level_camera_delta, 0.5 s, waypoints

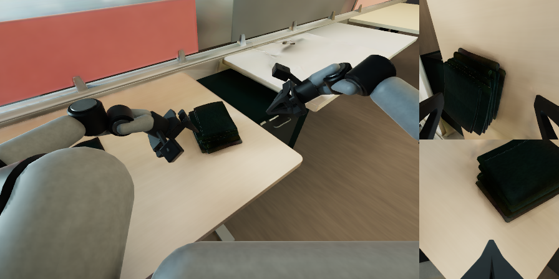R 179 346 472, -69 71 16, 22 -1 97, 0. L -82 393 397, 57 78 27, -70 63 -33, 89. Base. Camera 546, -2 70 71, 100 2 0

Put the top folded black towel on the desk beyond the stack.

R500500500 L500500500 B518519486
